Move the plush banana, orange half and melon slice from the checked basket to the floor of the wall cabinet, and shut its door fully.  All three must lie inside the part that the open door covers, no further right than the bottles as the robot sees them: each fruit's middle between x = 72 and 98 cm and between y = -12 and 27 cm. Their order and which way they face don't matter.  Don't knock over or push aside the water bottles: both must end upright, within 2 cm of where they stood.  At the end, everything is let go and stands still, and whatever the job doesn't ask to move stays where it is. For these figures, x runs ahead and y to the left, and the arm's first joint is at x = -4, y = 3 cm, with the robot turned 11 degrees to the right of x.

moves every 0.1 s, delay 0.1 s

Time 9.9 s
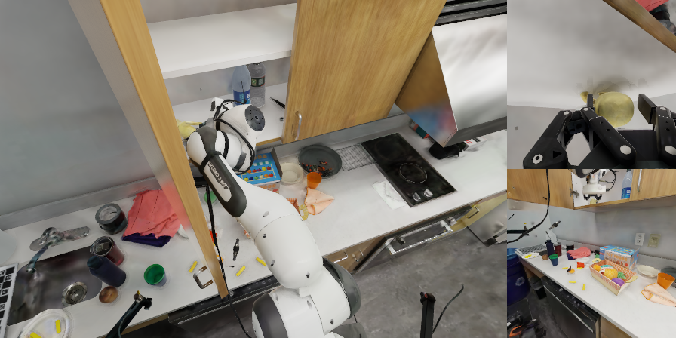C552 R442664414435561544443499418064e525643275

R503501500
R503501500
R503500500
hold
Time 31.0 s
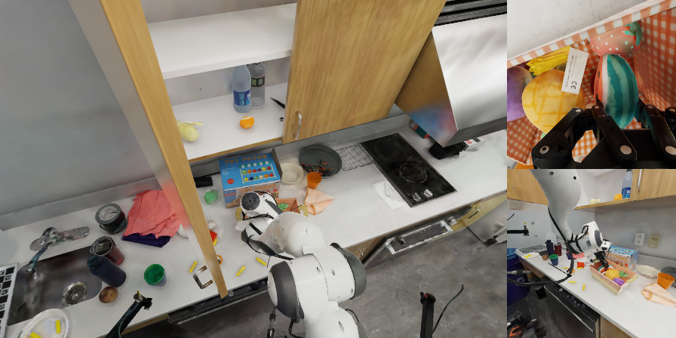C552 R505781399510593534404500529042e534653290

R500488499
R500478499
R501454497
R501434494
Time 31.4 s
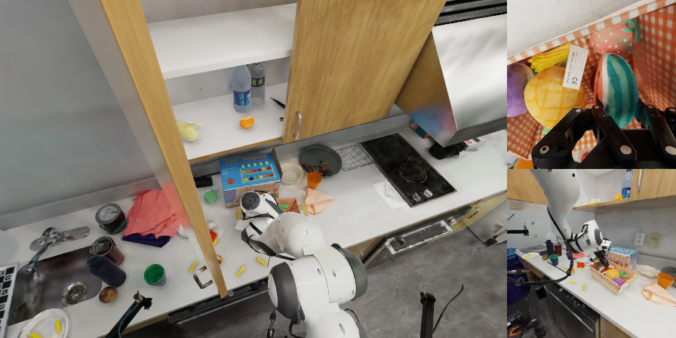C552 R505778399510593535404499530041e535652288

R503417488499496500490
R505408483500493500490
R508407475504485500490
R511409468506479501490
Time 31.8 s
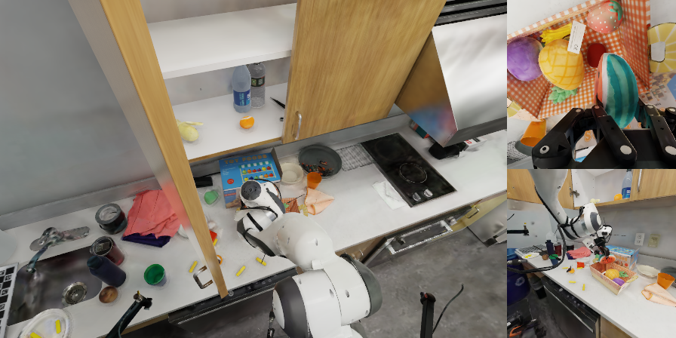C552 R504755400508592539404497526041e536643277

R512413463509473501490
R512417463511471502490
R510441470510477500490
R508440472511477500490
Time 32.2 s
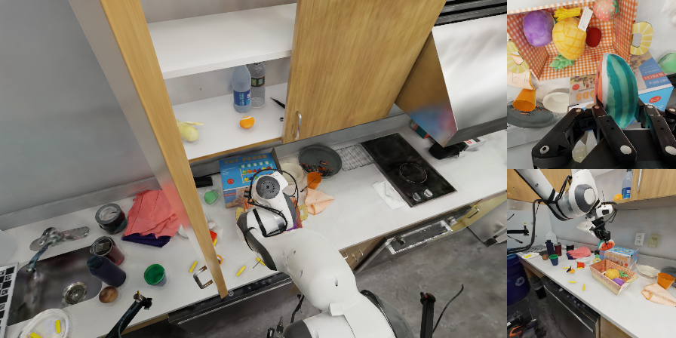C552 R506729392496588548400493503041e538633257

R505435474511476501490
R504422478512474502490
R504411480513473502490
R500407481511474501490
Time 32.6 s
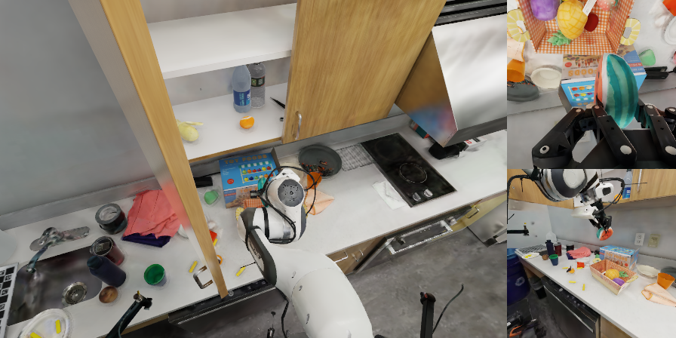C552 R509709386483581556402493481041e538629239

R496407483510475501490
R491406489509477502490
R489406495508479502490
R485407504507480502490
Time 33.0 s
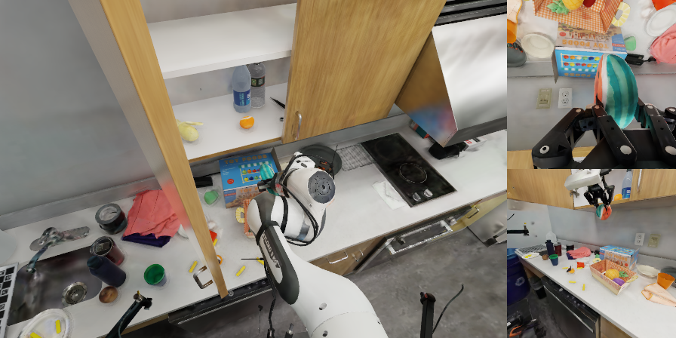C552 R512682381471574560408496461041e542629226

R482407511506481502490
R472412524506481502490
R462417536505482502490
R448437555504483501490
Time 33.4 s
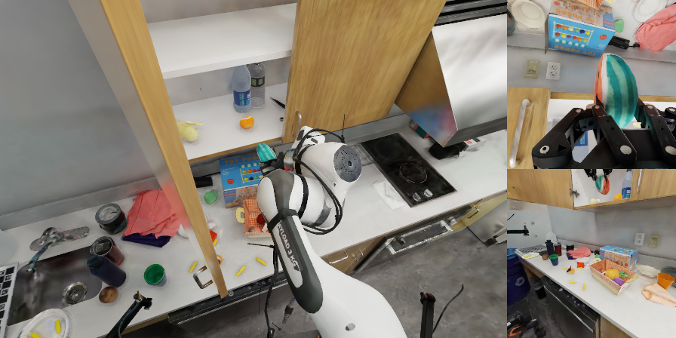C552 R509654380462570561414498448041e543629225

R437456571503485501490
R429480582502487501490
R425496588501490501490
R427507585501492501490
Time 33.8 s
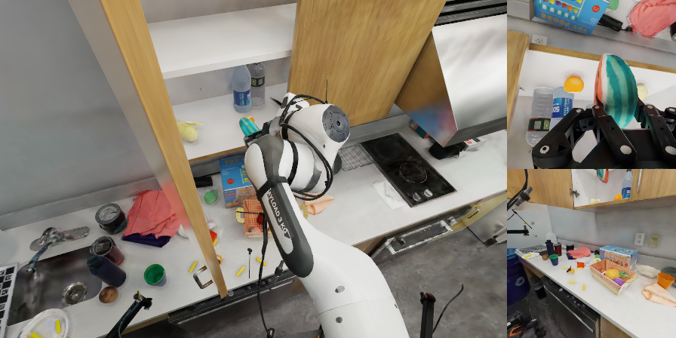C552 R495641394455567559420500440041e541629241

R432510582501494501490
R442514573501495500490
R450517566502496501490
R463523551502497501490
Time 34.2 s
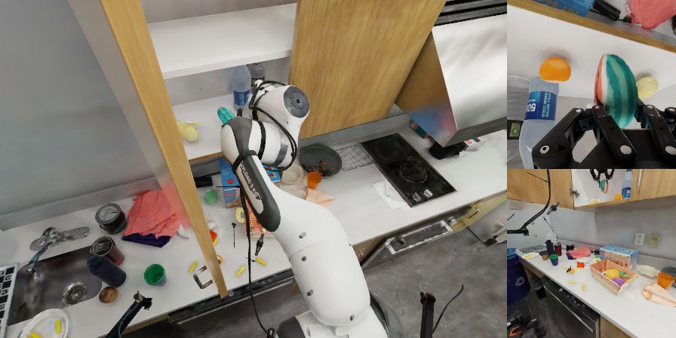C552 R477646412452567556424499435041e535635262

R474527538
R483524527
R488520519
R491510513
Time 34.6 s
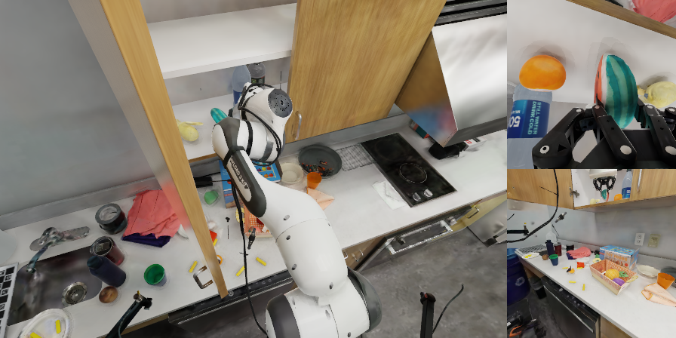C552 R471655421451567556424499435041e532640272

R492505510
R493502508502498500530
R493502507502498500530
R493502507502498500530
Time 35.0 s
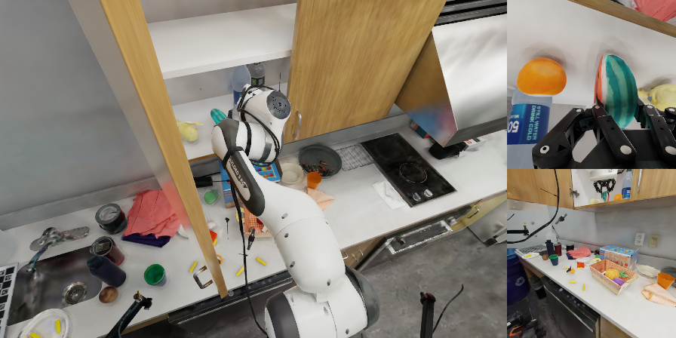C552 R470656422451567556424499435044e532640273

R493502507502498500523
R494503507501498500514
R496502506501498500506
R498500506
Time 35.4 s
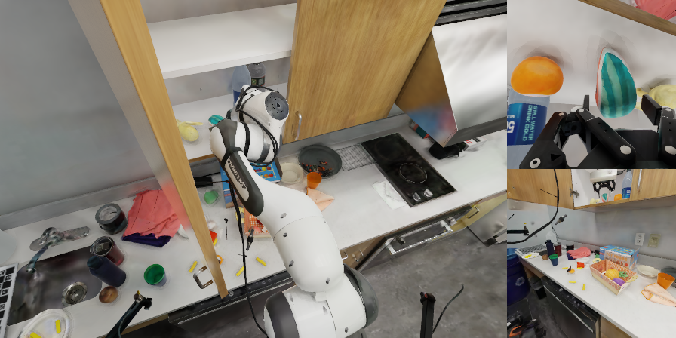C552 R469657423451566557424500435071e531641274

R500498504
R501497502
R501498500
hold
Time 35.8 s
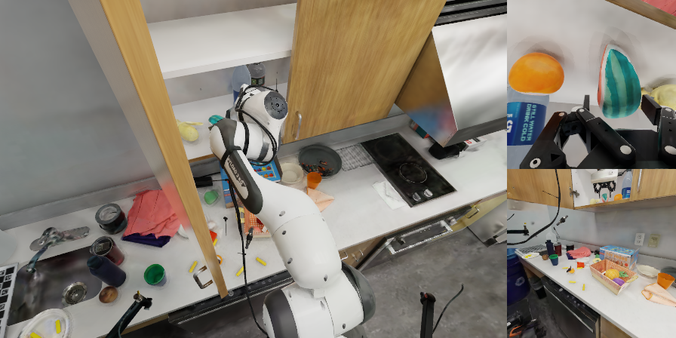C552 R469657424451566557425501434071e531642275

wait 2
R500501498
R500501498
R500501498
R500501498
R499501498
R500501498
R500501498
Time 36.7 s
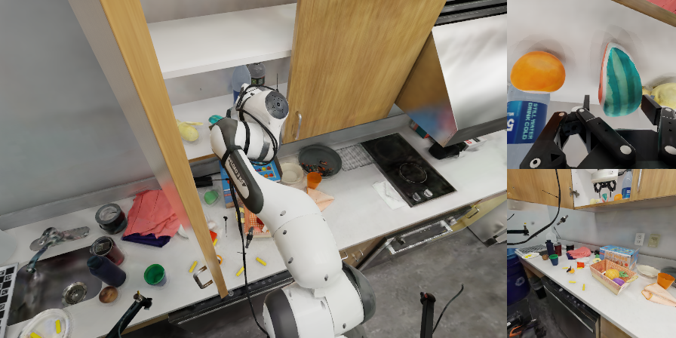C552 R469657424450565557425500434071e531642275

R500501498
hold
hold
R509494489
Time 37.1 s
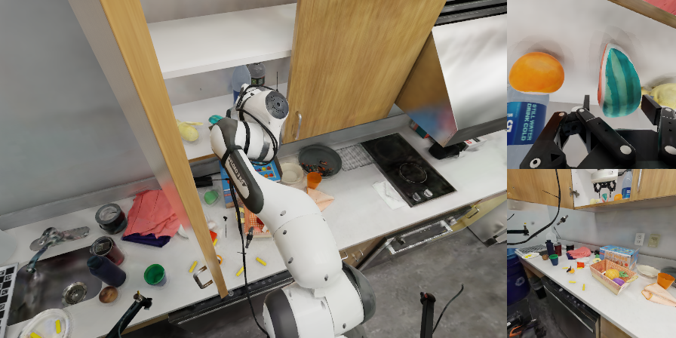C552 R469657424450566556425500434071e531641275

R518487479
R533476460
R545469442499501499500
R552466426499503499493
R554469416499504499493
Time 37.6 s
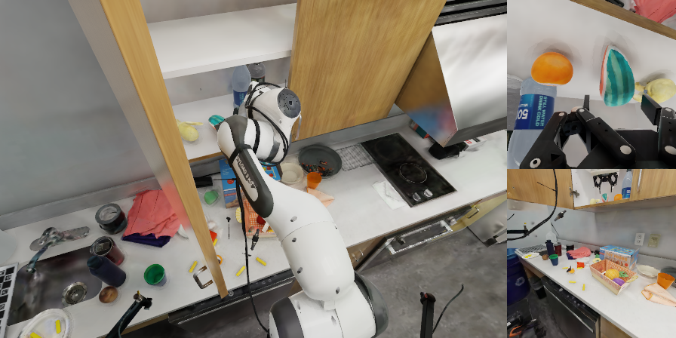C552 R476650417450565557425500434071e534637267

R553476409498505499485
R552483407498506499490
R550490405497508498482
R549494405497510499489
